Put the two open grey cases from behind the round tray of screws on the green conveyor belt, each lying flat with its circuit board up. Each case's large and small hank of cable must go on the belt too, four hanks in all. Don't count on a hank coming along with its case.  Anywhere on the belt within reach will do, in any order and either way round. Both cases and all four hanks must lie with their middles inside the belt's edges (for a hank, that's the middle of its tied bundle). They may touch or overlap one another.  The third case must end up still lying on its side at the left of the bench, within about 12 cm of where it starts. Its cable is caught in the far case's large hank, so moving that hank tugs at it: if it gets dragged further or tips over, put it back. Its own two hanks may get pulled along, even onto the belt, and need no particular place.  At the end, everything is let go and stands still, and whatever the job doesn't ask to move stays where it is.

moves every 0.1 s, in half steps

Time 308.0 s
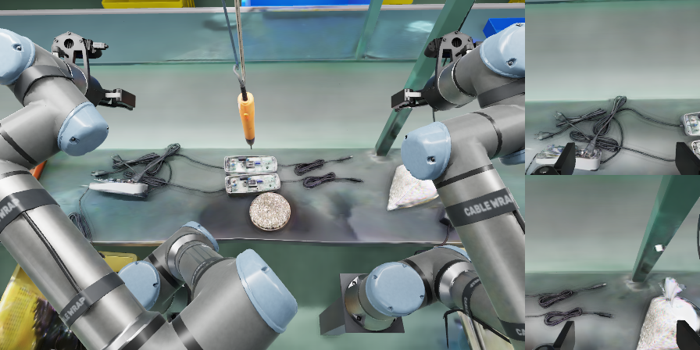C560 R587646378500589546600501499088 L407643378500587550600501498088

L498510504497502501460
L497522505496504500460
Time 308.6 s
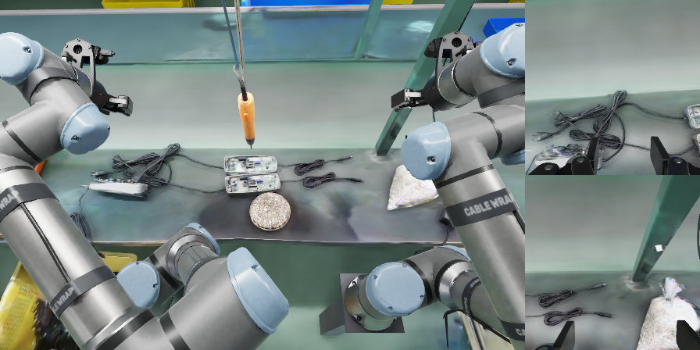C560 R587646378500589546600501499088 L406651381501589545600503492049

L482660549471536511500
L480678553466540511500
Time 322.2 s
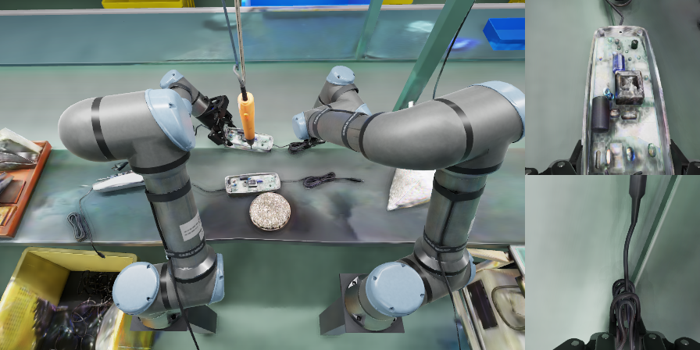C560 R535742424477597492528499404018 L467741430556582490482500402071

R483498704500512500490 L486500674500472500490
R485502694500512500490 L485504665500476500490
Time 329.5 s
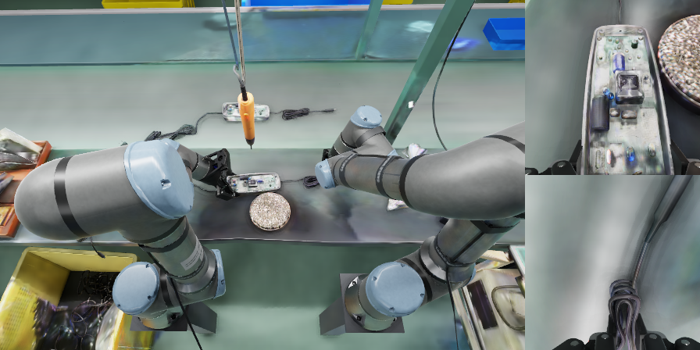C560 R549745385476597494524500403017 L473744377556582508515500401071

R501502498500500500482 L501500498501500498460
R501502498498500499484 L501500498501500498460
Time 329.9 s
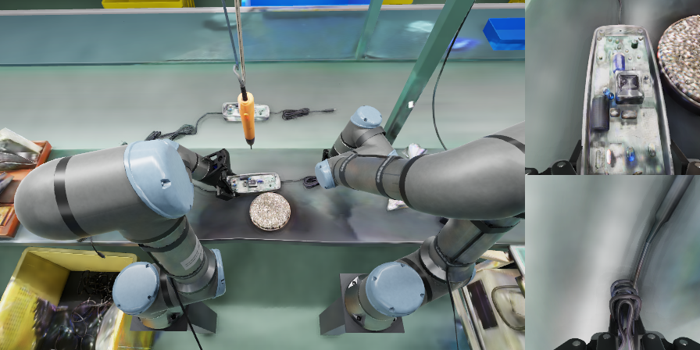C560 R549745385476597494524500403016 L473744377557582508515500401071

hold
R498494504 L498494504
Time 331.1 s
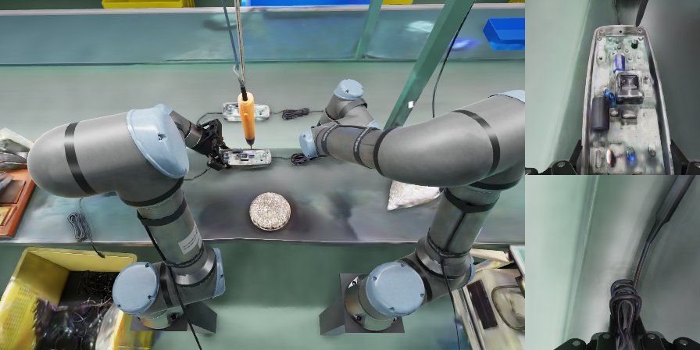C560 R538742410476597494523500403016 L464741406557582504507500400071

R436502658500504500490 L440504682500512500490
R441508647 L446510669500512500490
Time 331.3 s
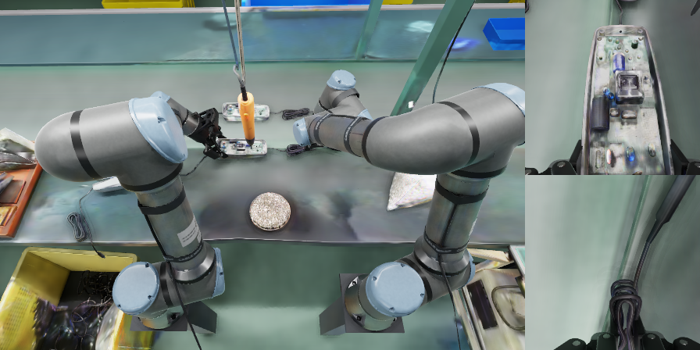C560 R534742420476597494522500402016 L460741417557582503505500400071

R444512640 L448514659500510500490
R453514617 L458518635500510500490
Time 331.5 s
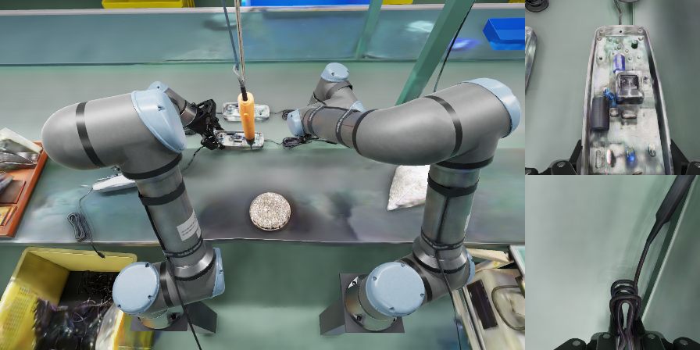C560 R531743428476597494522500402016 L457742427557582501502500400071

R461518599 L464520611500508500490
R472520571 L475524579
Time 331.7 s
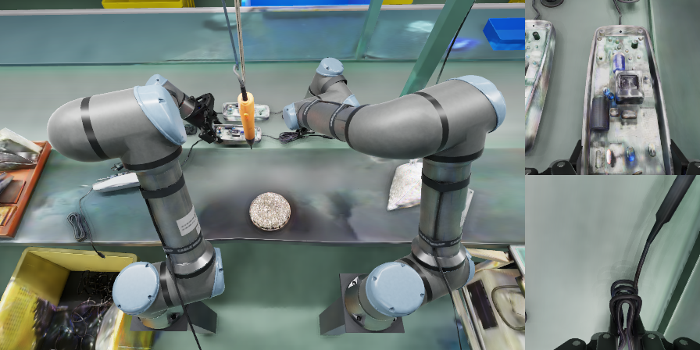C560 R528744434476597494521500402016 L455743434557582500501500400071

R480522548 L482526553
R488522530 L488526532
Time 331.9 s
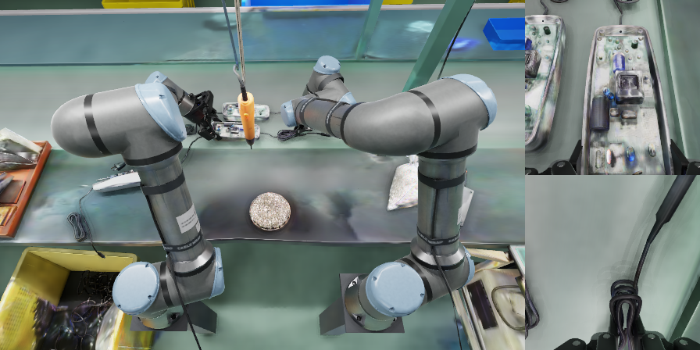C560 R527745438476597494521500402016 L454744438557582500500500400071

R493522519 L493524521
R497516512500502500526 L495518511500500500517
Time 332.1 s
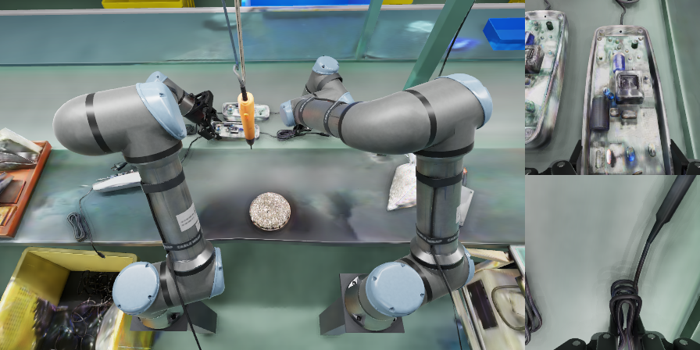C560 R526747439476597494521499402016 L454746439557582499500500400071

R498510508500502500526 L497512507500500500517
R499504506500502500526 L497506505500500500517
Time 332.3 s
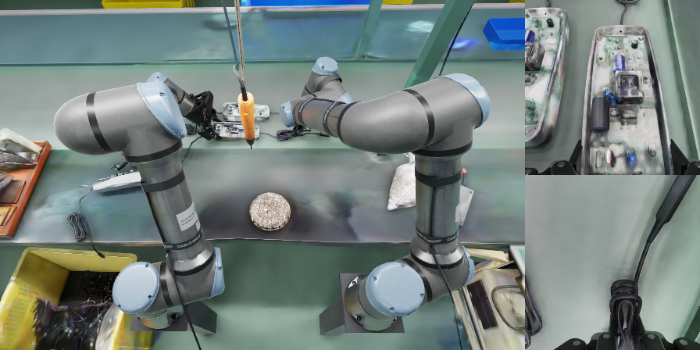C560 R526747439476597494521499402016 L453747439557582499500500400071

R498502504500502500526 L498504504500500500517
R498500504502500501524 L498502504500500500517
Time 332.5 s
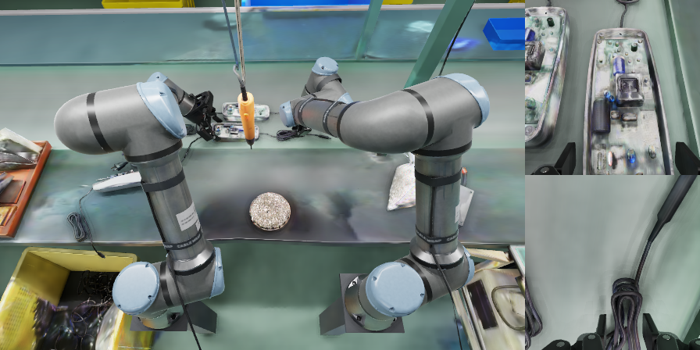C560 R526748439476597494521499402039 L453747440557582499500499400087

R499500502502500501507
hold
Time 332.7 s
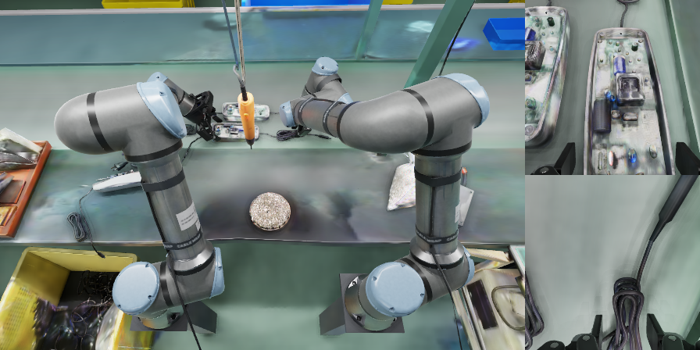C560 R526748439476597495521500402042 L453747440557582499500499400088

hold
hold
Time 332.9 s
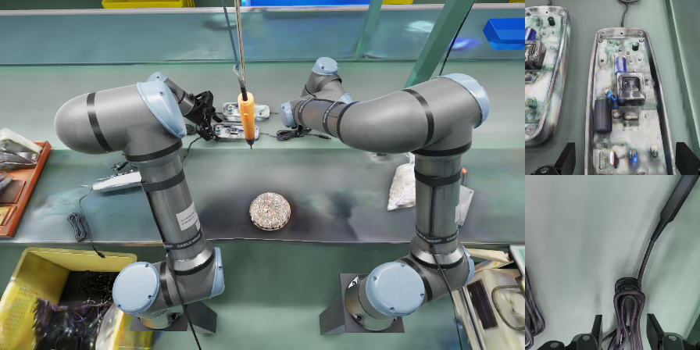C560 R526748440476597495521500402042 L453747440557582499500500400088

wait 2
R506480501 L487486499
R510462502 L475472497
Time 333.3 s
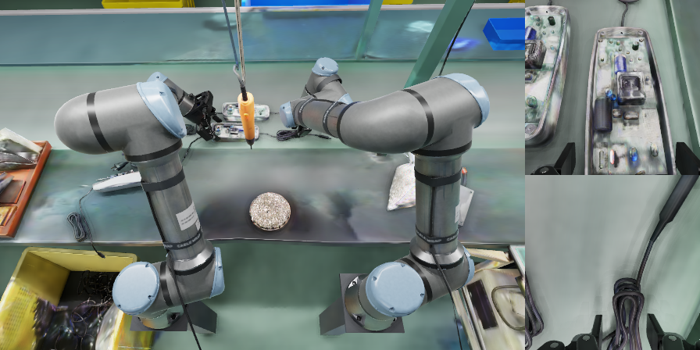C560 R526748439476597495521500402042 L453747440557582499500499400088

R518432504 L449446496
R525406507 L429422496
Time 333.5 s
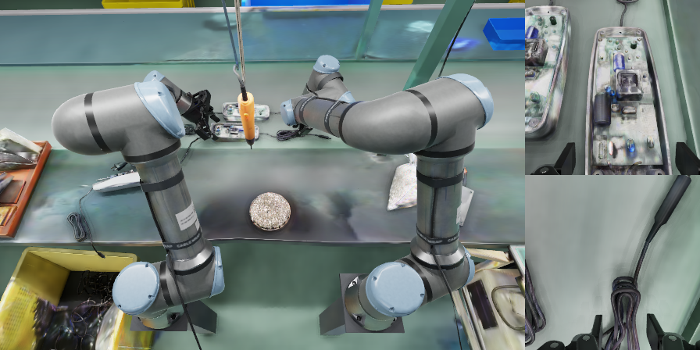C560 R527744439476597495521500402042 L450745440557582499500499400088

R527402508 L409412493503502503460
R527406508 L397408490503504503460
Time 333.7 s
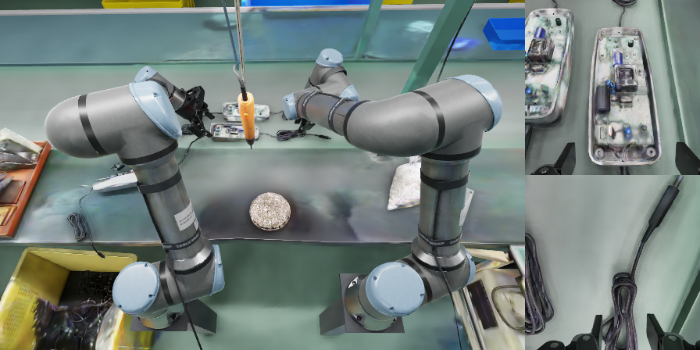C560 R529739440476597495521500402042 L445740439557582499499499400088

R525414507 L380406482506510511460
R526422505 L368404476507518519490
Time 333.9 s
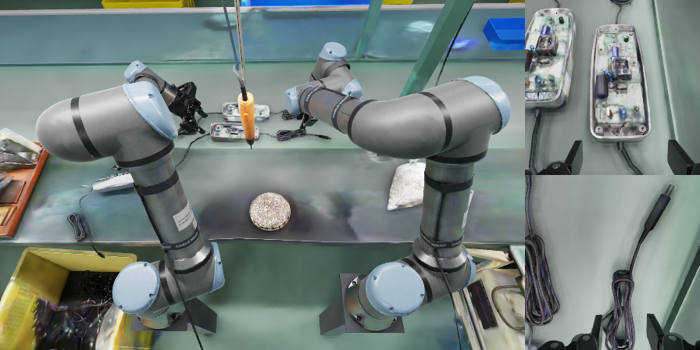C560 R530735440476597495521500402042 L440736439556583499499500400077

R526428505 L353406470509526528470
R526430505 L342408465510532535483
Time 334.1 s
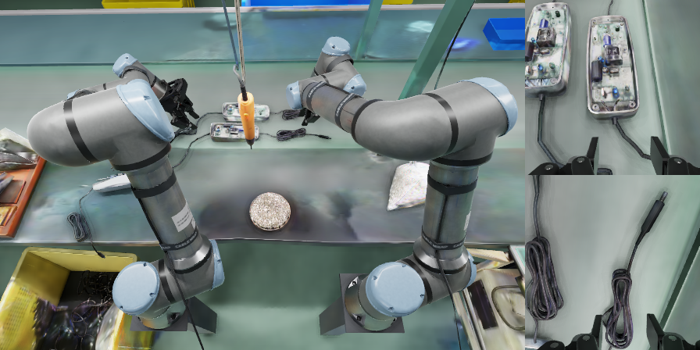C560 R532729440476597495521500402042 L430729437551586498493502400049

R526434505 L335418461513536539500
R526436505 L330428459512538541500
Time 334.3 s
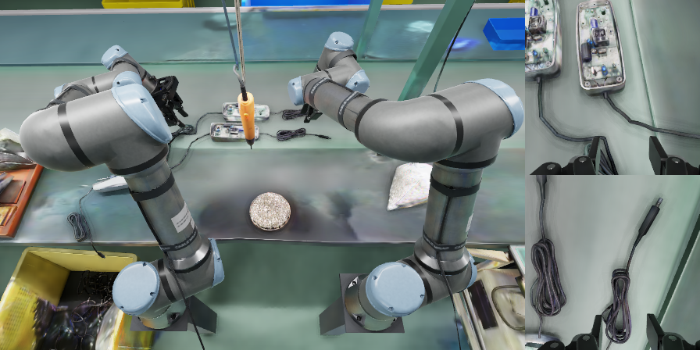C560 R534726440476597495521500402042 L420724435544590496485503401047

R524438505 L330448459512538541500
R524440505 L330464459513536539500
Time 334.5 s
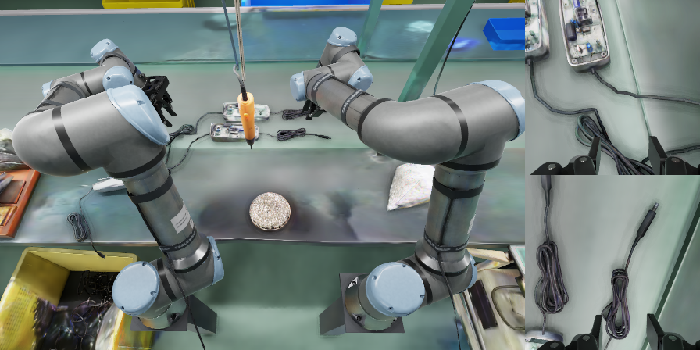C560 R535722441476597495521500402042 L409721432536593495477504403047

R522444504 L322478460511536538500
R522448504 L316488459513536539500
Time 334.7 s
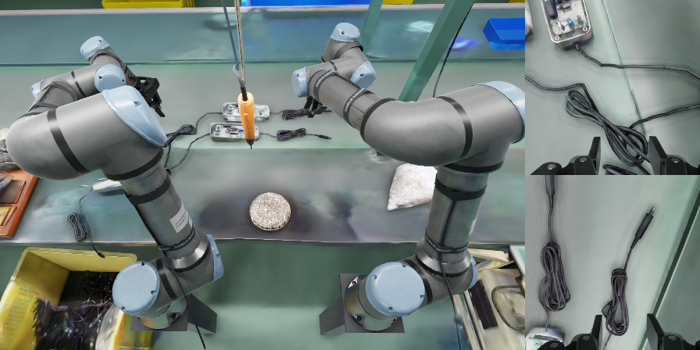C560 R537719441476597495521500402042 L399719430528596496469504405047

R520454505 L311496457511536538500
R518456504 L309500456511536538500
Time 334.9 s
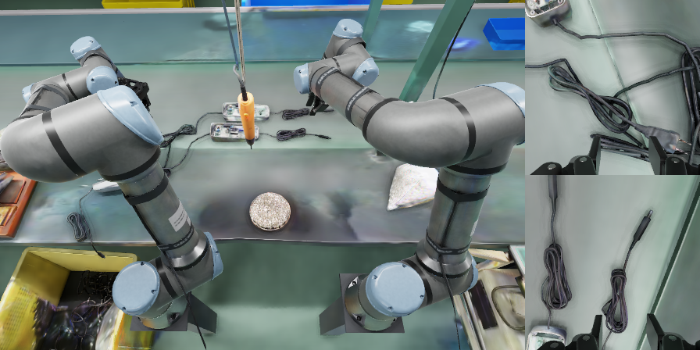C560 R538716441476597495521500402042 L388719428520598496462504408047

R516462503 L319502458509534537500
R514466504 L329504460510532535500
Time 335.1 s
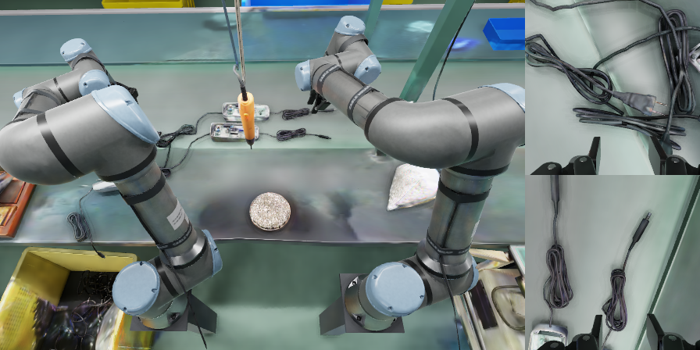C560 R539715441476597495521500402042 L379719426514599497457503410047

R512474503 L360502468509526528500
R507480503 L390502476507520523500
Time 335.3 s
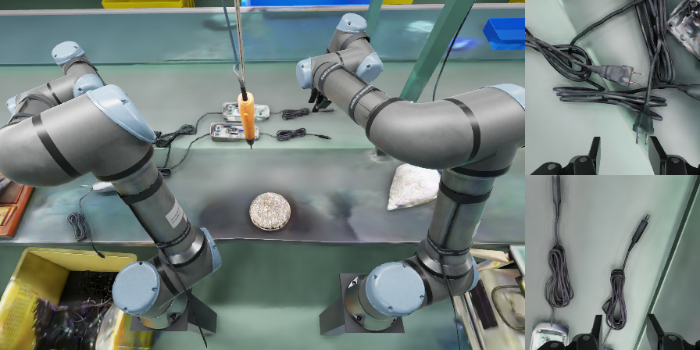C560 R540713441476597495521500402042 L367720423505600499449501414047

R505486503 L429500482504514515500
R504490502 L457498489502508510500
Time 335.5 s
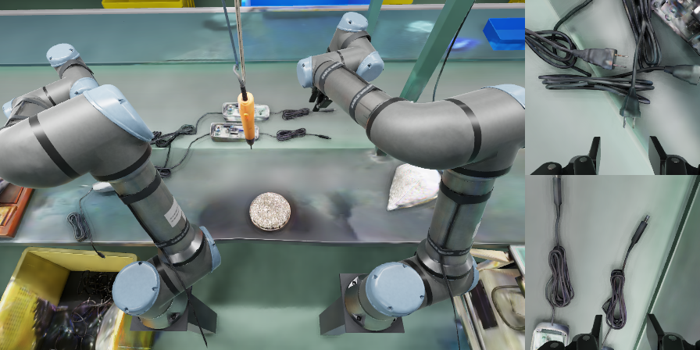C560 R540712441476597495521500402042 L362720422502600499447500415047

R502492501 L477498494502504505500
R501492503 L488498497
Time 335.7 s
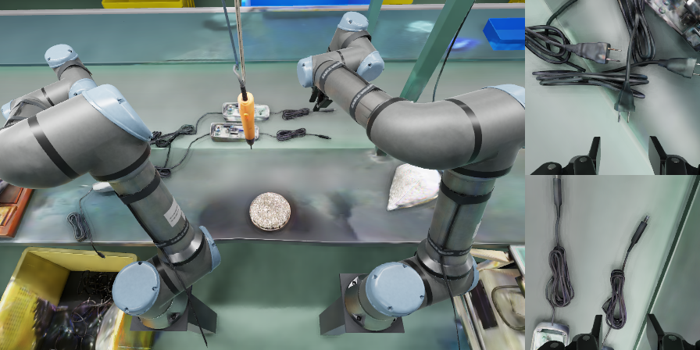C560 R540712441476597495521500402042 L360720422501600500446500416047

R501494503 L495498497
R499496502
